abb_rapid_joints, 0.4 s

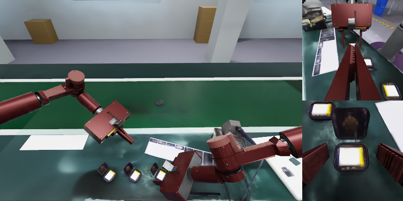R joints 37 77 -33 -105 47 29 64, 520 -37 16, 33 56 -76, 86 -52 0, 69. L joints -21 68 -1 -60 -147 82 92, 591 86 140, -46 -76 -47, -85 52 -1, 0. Base. Camera 255 -1 612, 78 1 -63, 1 -100 0
T_ROB_R: MoveAbsJ [36.6,77.0,-33.1,-104.8,46.5,28.6,64.1], vmax, fine, tool0;
T_ROB_R: g_MoveTo 69.5;
T_ROB_L: MoveAbsJ [-20.8,68.0,-1.3,-59.7,-147.1,81.7,91.7], vmax, fine, tool0;
T_ROB_L: g_MoveTo 0.0;
Set_base [0.0,0.0,0.0];

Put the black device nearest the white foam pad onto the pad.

T_ROB_R: MoveAbsJ [36.7,77.0,-33.2,-104.8,46.6,28.6,64.3], vmax, fine, tool0;
T_ROB_R: g_MoveTo 27.1;
